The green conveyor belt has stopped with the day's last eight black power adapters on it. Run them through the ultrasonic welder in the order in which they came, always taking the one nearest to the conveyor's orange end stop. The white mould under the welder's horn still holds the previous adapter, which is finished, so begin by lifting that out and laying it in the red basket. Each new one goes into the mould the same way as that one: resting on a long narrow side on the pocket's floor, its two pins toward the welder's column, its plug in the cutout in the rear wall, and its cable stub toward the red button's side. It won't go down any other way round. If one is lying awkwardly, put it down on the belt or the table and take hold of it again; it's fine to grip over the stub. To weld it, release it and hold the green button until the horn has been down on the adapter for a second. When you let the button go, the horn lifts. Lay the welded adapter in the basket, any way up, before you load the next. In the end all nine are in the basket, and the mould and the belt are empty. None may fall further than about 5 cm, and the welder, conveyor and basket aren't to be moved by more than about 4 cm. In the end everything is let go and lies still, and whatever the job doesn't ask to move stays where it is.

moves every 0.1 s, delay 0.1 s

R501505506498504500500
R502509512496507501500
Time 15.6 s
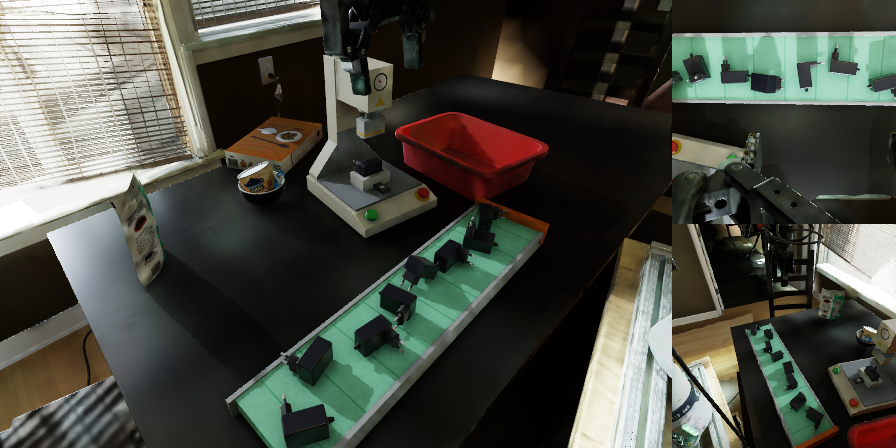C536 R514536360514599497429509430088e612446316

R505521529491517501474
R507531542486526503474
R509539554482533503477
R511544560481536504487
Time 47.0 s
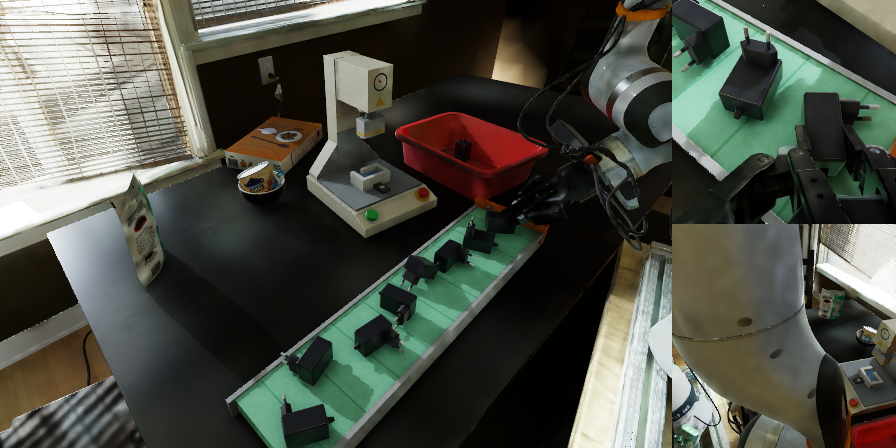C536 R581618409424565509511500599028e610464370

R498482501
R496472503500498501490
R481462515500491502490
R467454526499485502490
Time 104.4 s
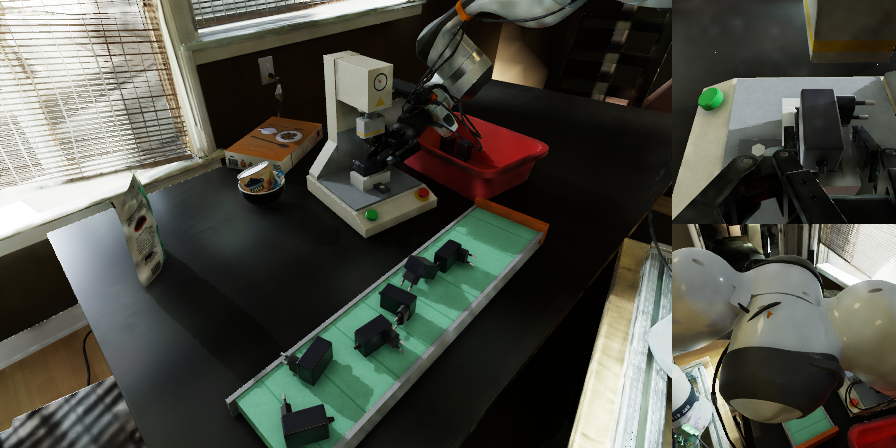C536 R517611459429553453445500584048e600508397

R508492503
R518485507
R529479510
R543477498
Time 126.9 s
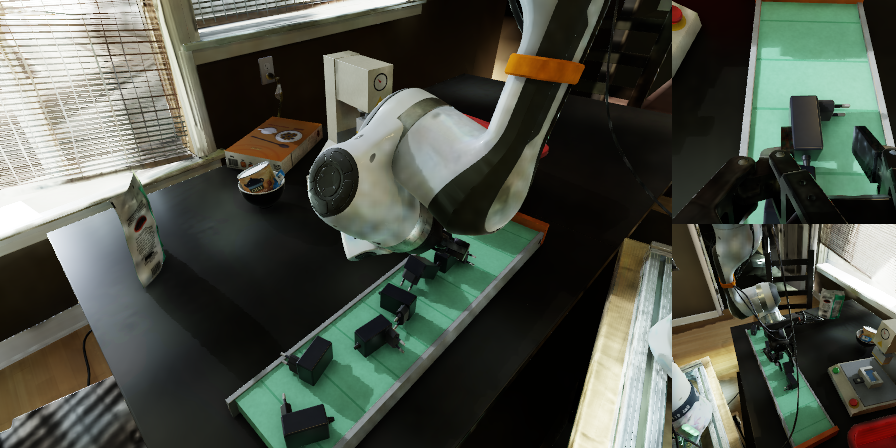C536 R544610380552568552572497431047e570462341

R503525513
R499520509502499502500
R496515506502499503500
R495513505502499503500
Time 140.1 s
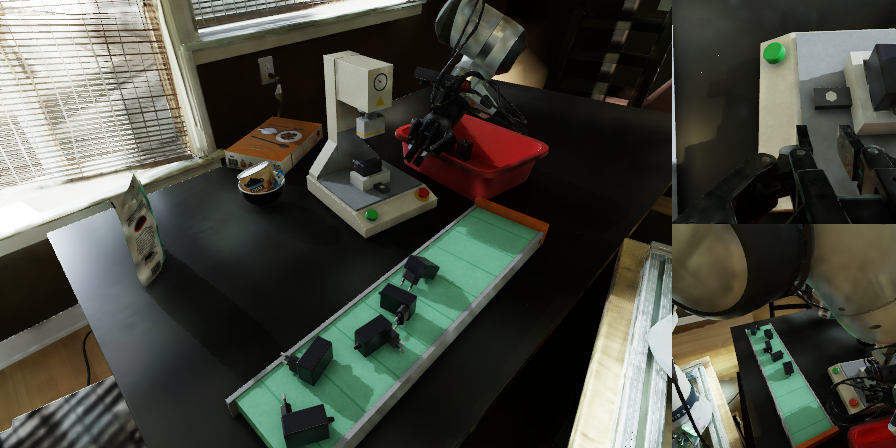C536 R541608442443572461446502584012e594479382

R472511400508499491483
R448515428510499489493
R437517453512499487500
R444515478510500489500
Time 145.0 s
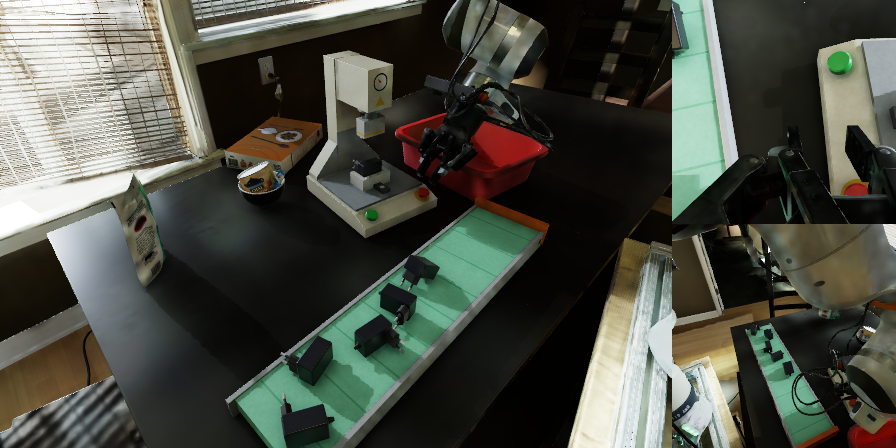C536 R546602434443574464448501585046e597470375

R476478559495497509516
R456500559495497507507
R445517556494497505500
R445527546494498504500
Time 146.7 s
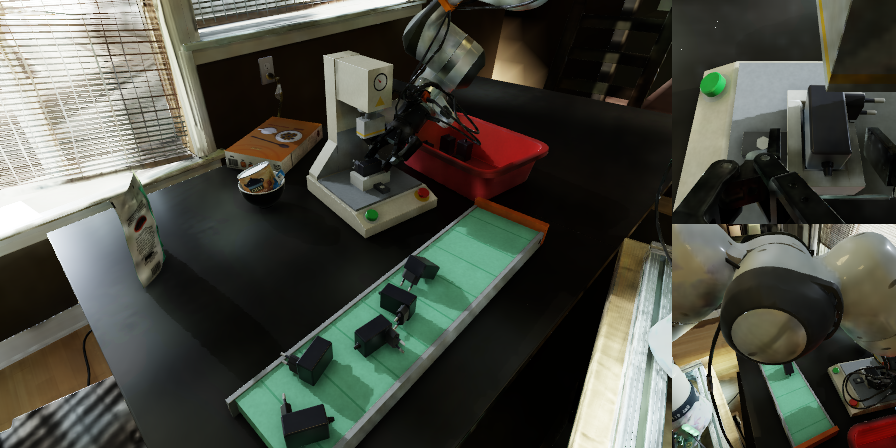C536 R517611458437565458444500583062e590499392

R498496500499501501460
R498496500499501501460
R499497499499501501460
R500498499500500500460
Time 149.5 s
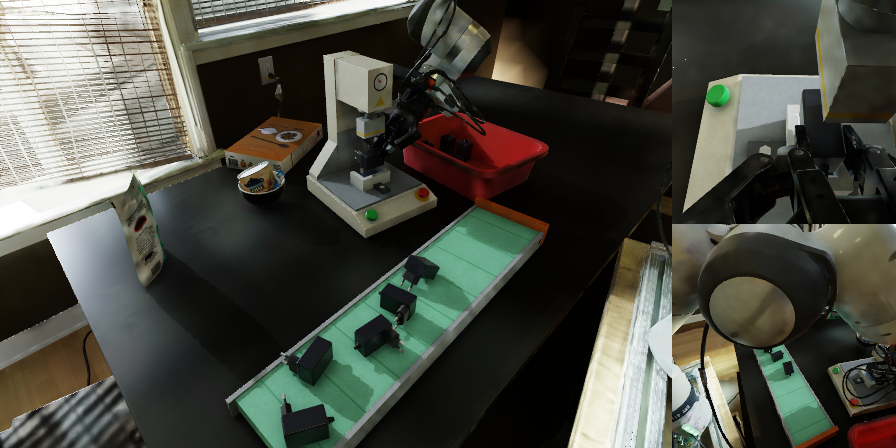C536 R524602459435567464442488580028e595488388

R576479509534485505490
R573476518538482503490
R566474524539480501490
R558473530540478498490
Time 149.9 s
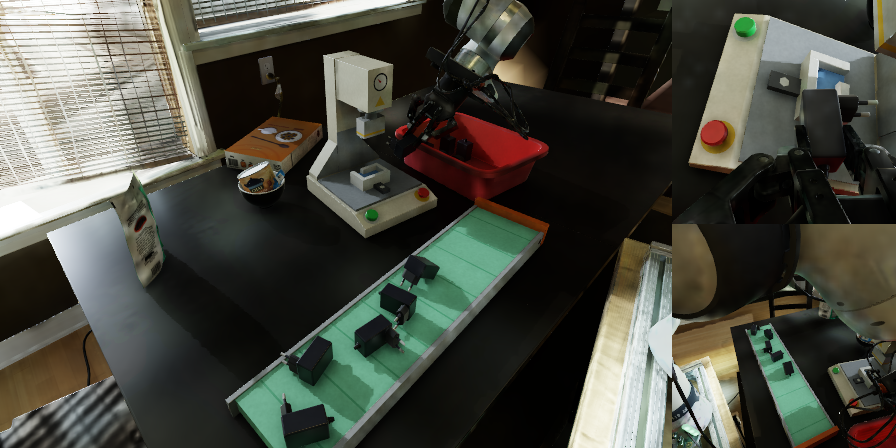C536 R544596465436573478434461564028e601478383

R552473534540476496490
R547474537539474494490
R544475539539473492490
R541481539538473490490
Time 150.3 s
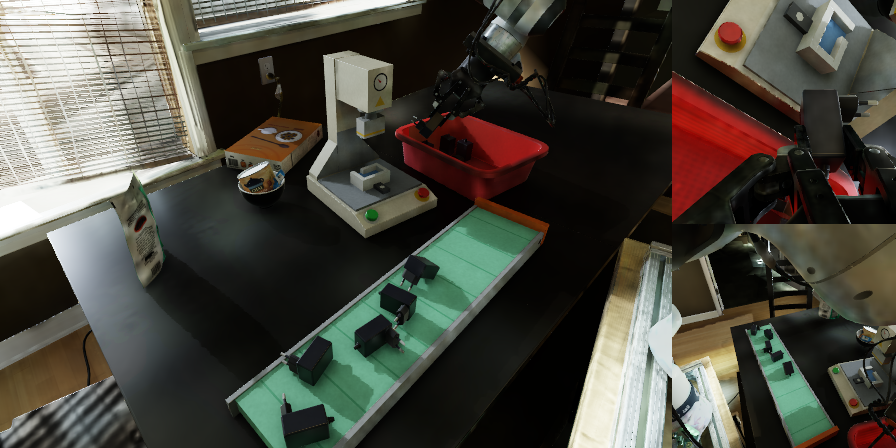C536 R558588476441580496422444530028e606471378

R538487538538472488490
R535500535536471486490
R532512533535470484490
R528530529533471482490
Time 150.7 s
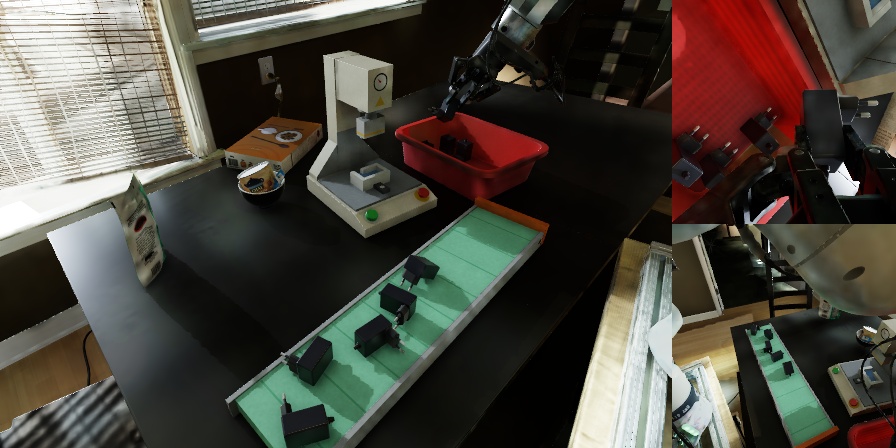C536 R569586486449585513414450489028e607470376

R524545527532471482490
R517557523527474483490
R511562521522478486490
R503555520516484490490
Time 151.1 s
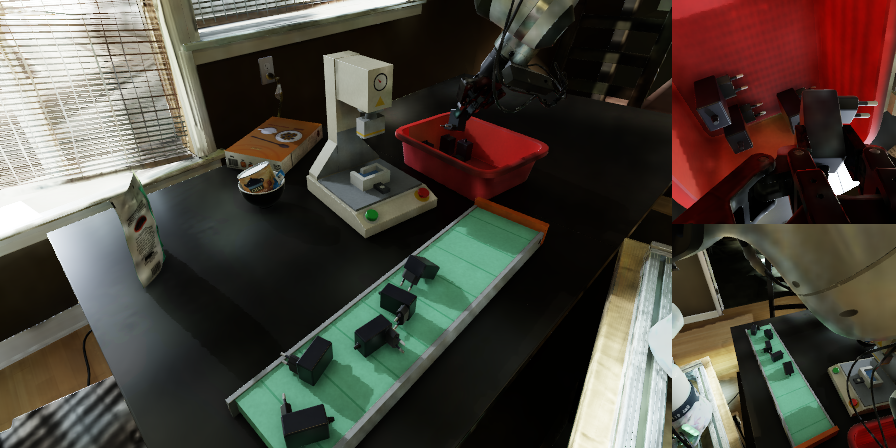C536 R576599489460588526414473457028e608473380

R497545520512489494490
R491533520508493497490
R487525522506495500490
R485522523505496501490
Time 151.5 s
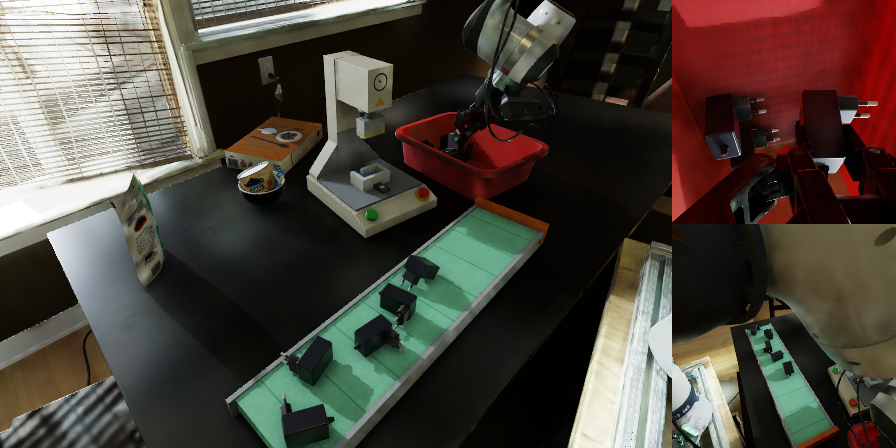C536 R575612488463589528416481448028e608480386

R485522524505497501490
R486523523505498501490
R486524523505498501490
R487522522504498501490
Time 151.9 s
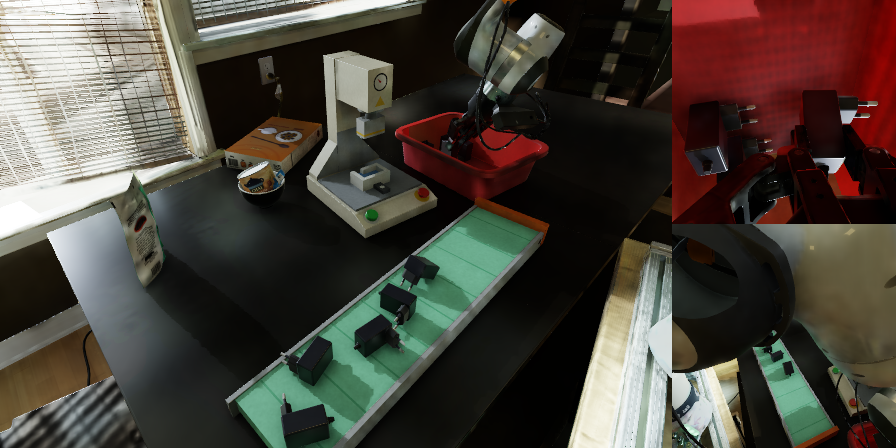C536 R571617489463588528417481448028e608484388

R488520522504498501490e494527515
R491515522504498501490
R492511521504498500490
R494508520504498500490
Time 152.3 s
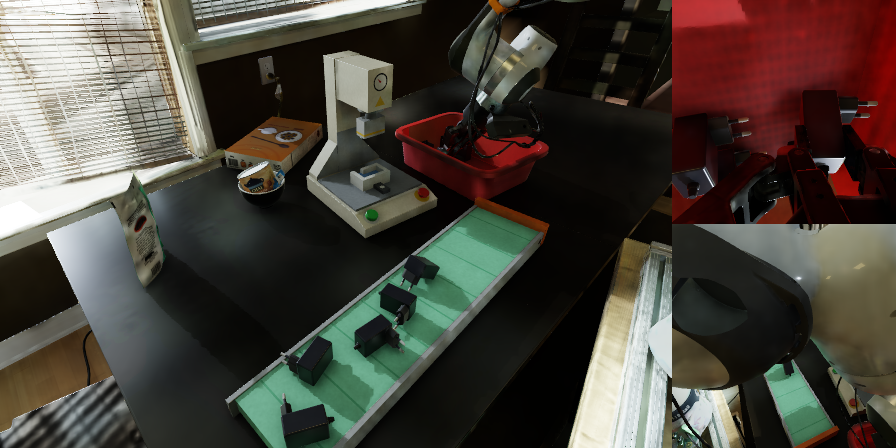C536 R570621490461588528417480448028e607487390

R495506519504498499490
R496505519504498499490
R496504519504498499490
R497505518504498499490
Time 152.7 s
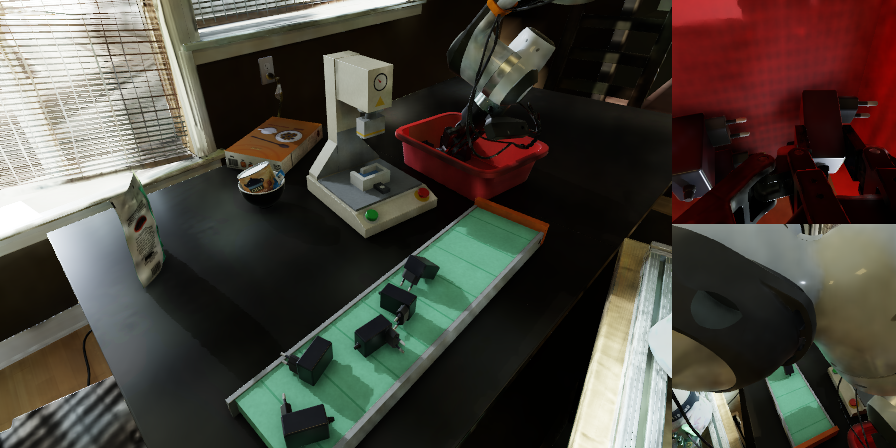C536 R569622490461588528417480448028e607488391

R497505518504498499490
R498505516504499499490
R498502514503499500490
R499500510
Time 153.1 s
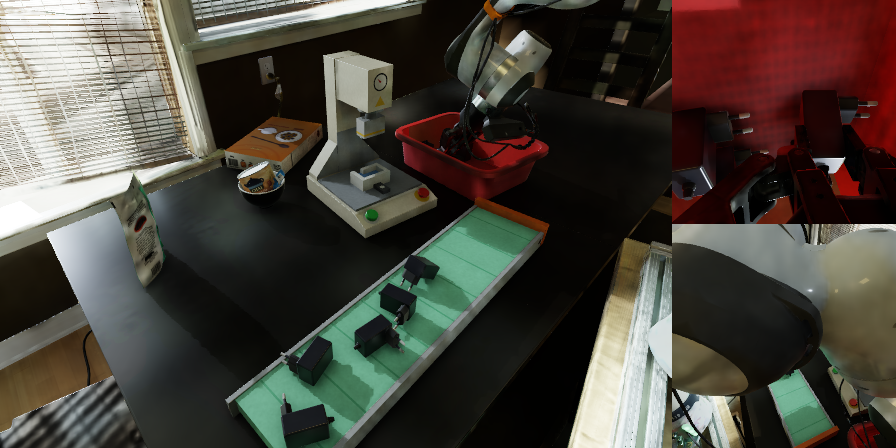C536 R568623493462587530418482446028e606490392

R500499506
R500499502
hold
R500498497
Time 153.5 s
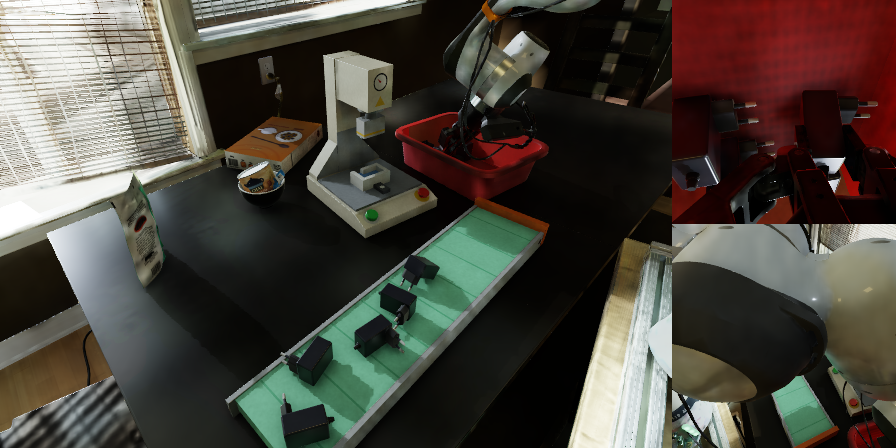C536 R568623495462587531418483446028e606492392

R500498497
R500498497
R500498497
R500498497
R500498497
R500498497
R500498497
R500498497
R500498497
R500498497
R500498497
R500498497
R500498498
R501499499
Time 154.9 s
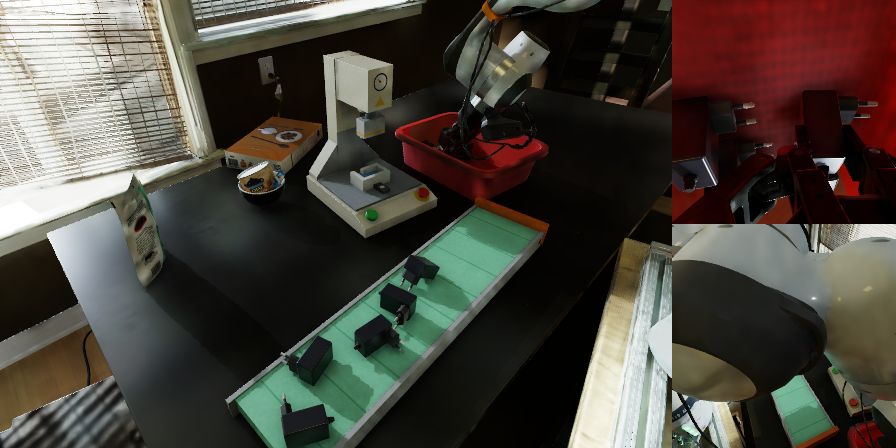C536 R568623495461587530418483445028e606491392

hold
hold
hold
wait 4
R499500501500500500514
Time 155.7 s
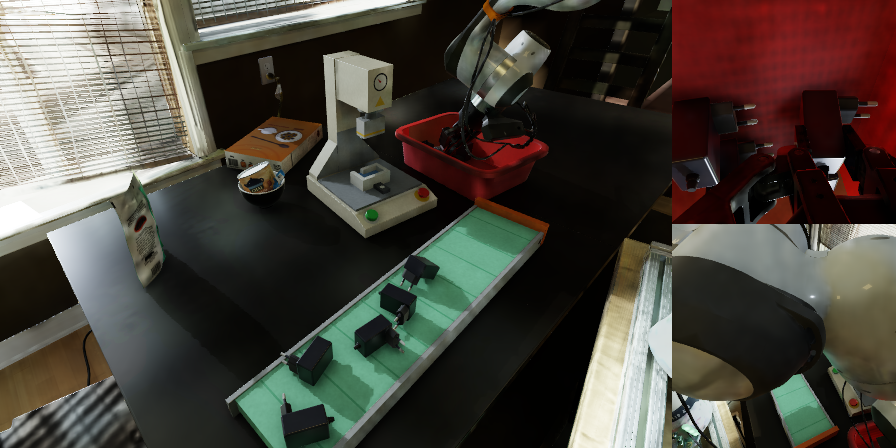C536 R568623494461587530418482446028e606491392

R498500502500500500513
R498500502500500500513
R498500503500500500506
R501496501
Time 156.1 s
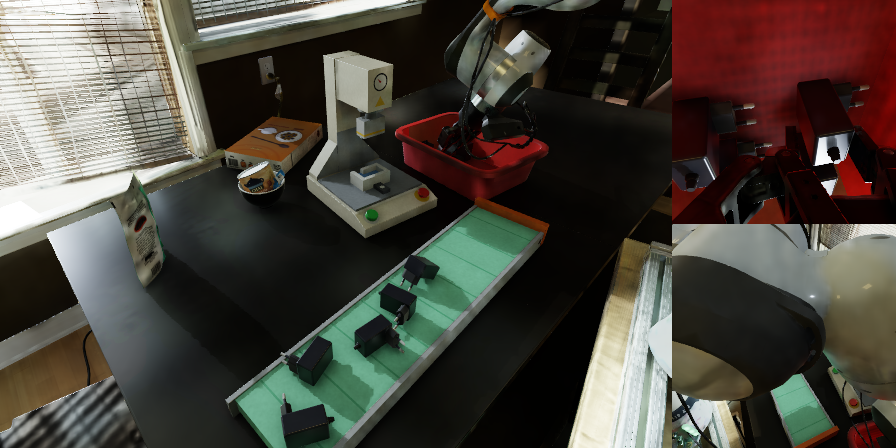C536 R568623494461587530418482445041e606491392

R503492499
R508479493
R512467487498501500500
R510453473491505500533
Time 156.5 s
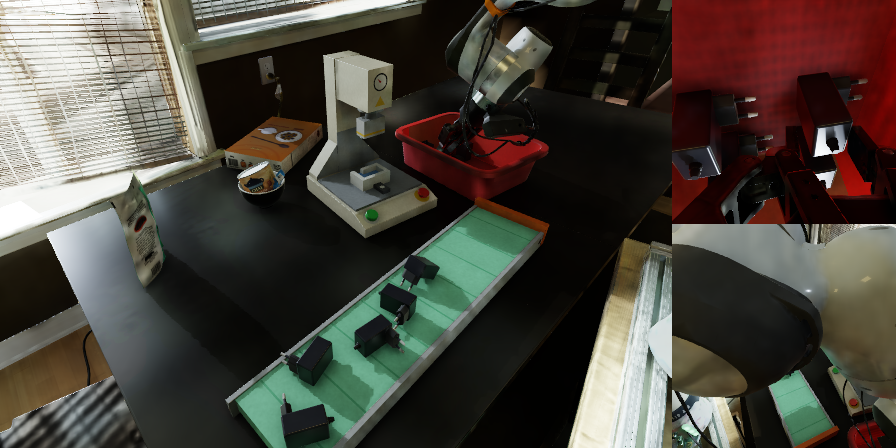C536 R570617494460587530418481446042e606485388

R506442461484509500533
R500439445477513499530
R494439433472516498521
R491448421468519498513
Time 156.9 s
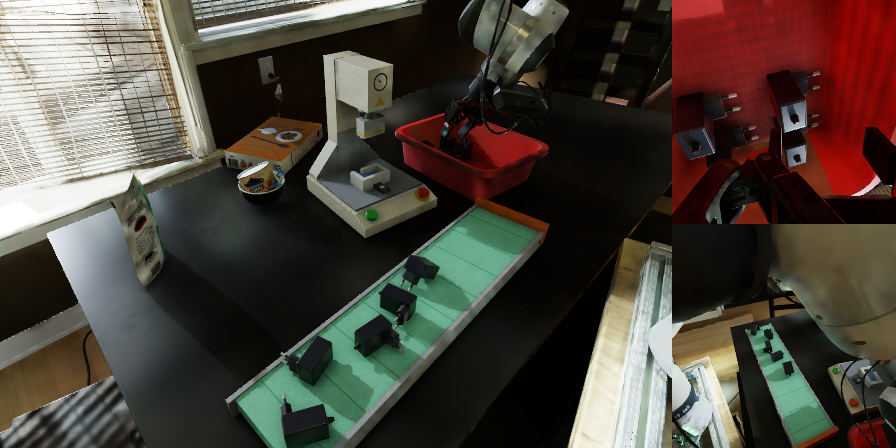C536 R569602483459590517415469458070e604474380

R491458415466520497500
R493473411466521497500
R494484411466521496500
R493496411466521496500
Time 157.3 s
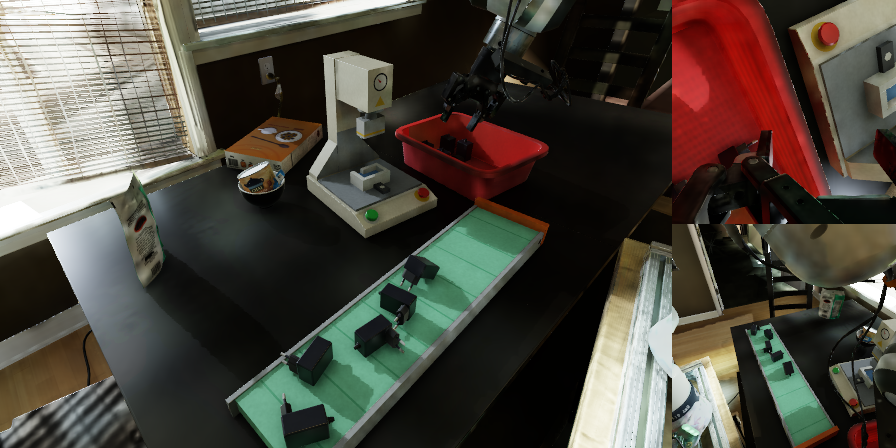C536 R564590457458590492411457488074e603462367

R492504412465520496500
R490514414465520496500
R487520418466520496500
R482527423466521497500
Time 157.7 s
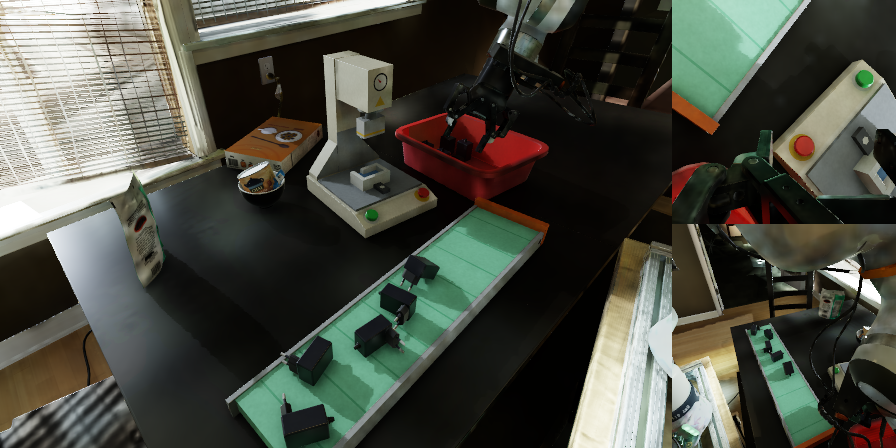C536 R560592429454582467411458520074e603459362

R478531426466522497500
R475537430465522497500
R473542433465521497500
R471545436465520497500
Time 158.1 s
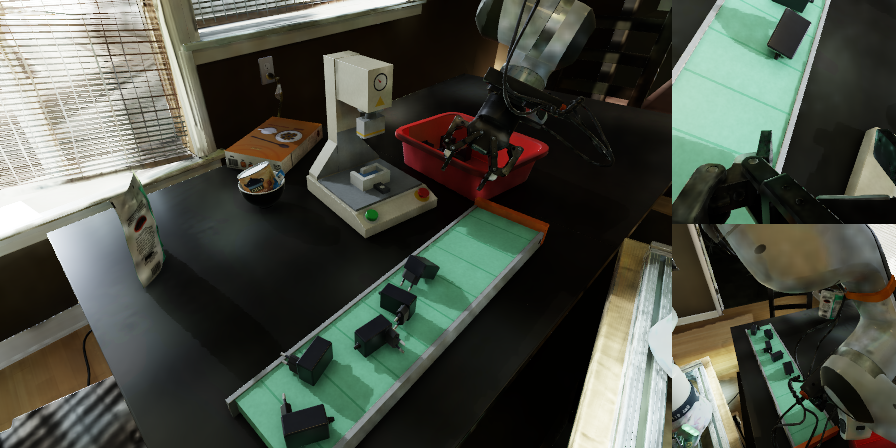C536 R552599405444566451420469551074e602461365

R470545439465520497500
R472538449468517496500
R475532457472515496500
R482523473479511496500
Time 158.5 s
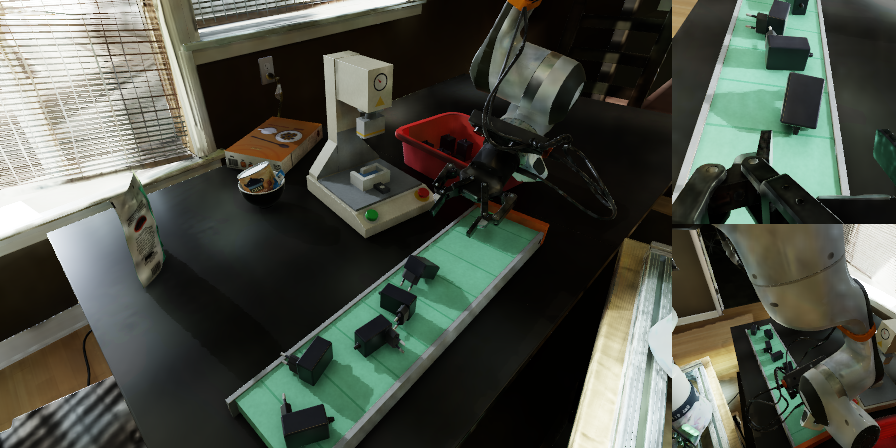C536 R543610384433547442431490572074e598468373

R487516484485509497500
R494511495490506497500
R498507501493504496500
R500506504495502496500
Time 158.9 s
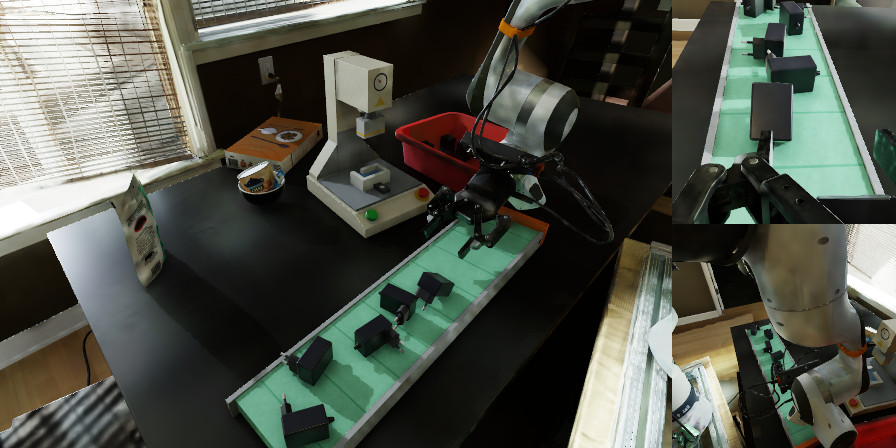C536 R540612380430542442434495575074e597471376

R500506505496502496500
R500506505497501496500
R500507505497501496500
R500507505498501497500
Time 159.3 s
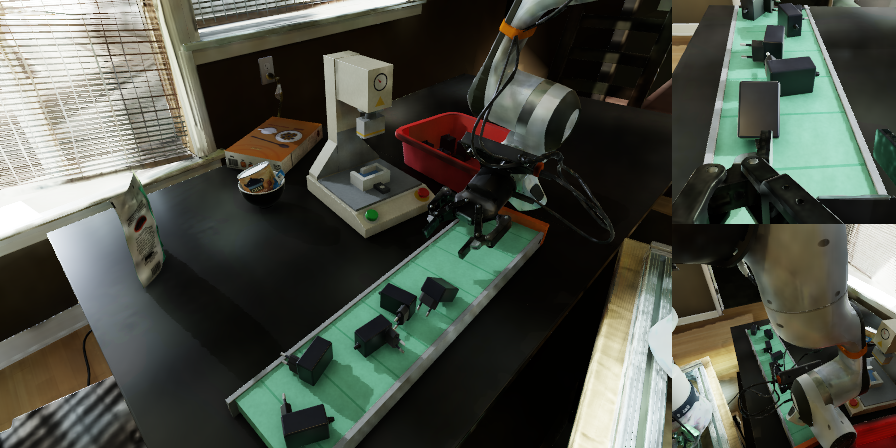C536 R540612380430542442436498576074e597472377

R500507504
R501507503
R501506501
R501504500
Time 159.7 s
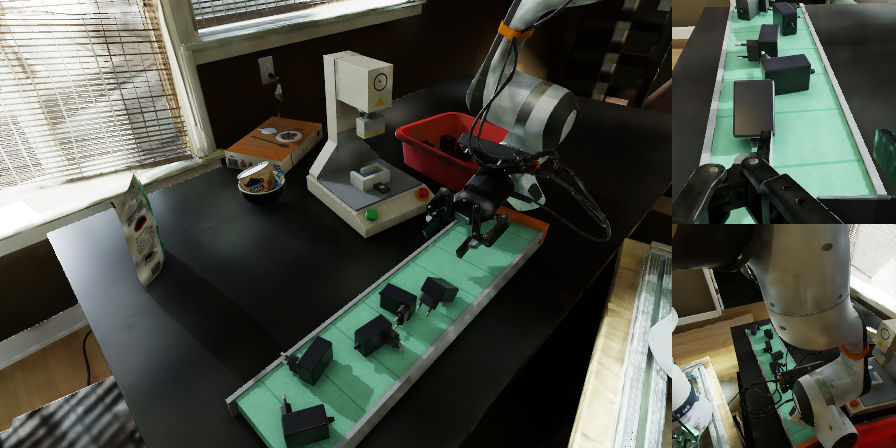C536 R540613381430542442436500577074e597473378

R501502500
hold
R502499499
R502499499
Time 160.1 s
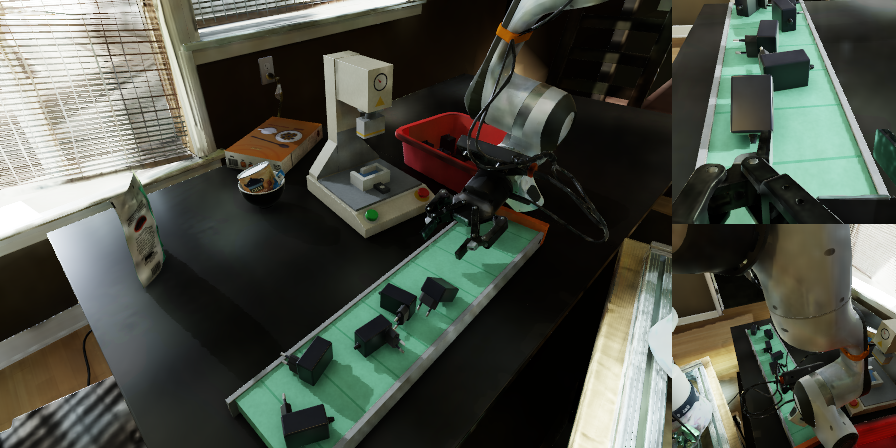C536 R540614381430543442436500577074e597473378

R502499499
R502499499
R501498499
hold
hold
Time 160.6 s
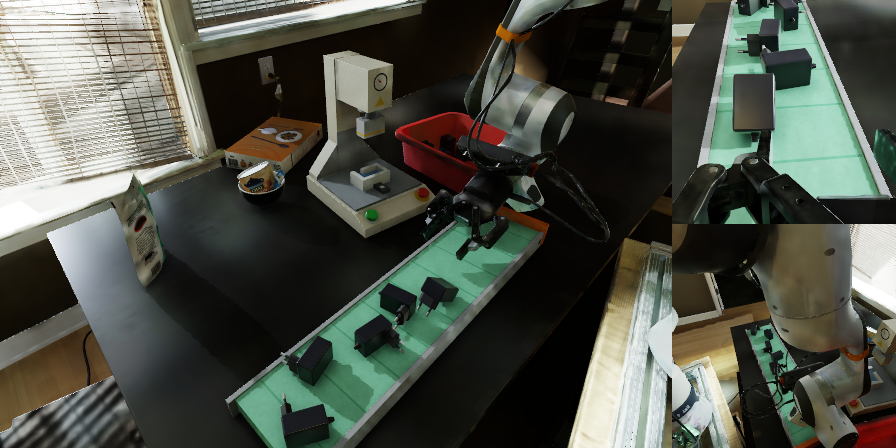C536 R540614381431543442435500576074e597473378

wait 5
R502498495
R504498490500499500500
R509499479500498500500
R512499470500497500500
R514499467500497500500
R513499468501497501500
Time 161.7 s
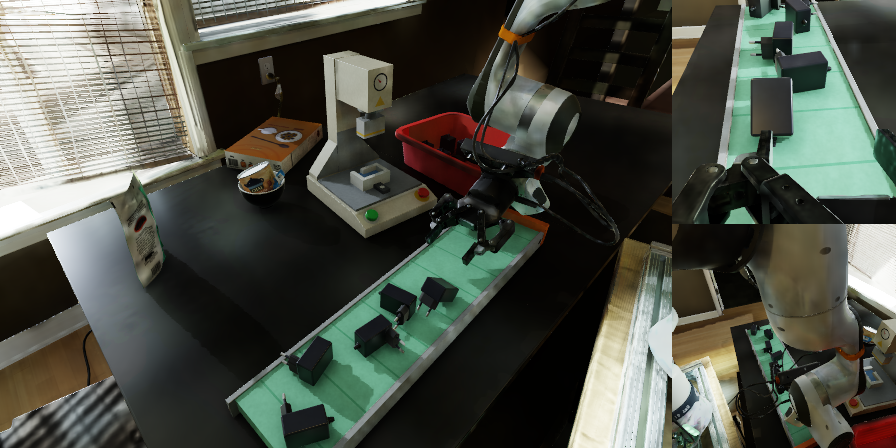C536 R543614374433542439434503575074e598472377

R510498475502497501500
R507498482503498501500
R504498489503499501500
R502498494503499502500
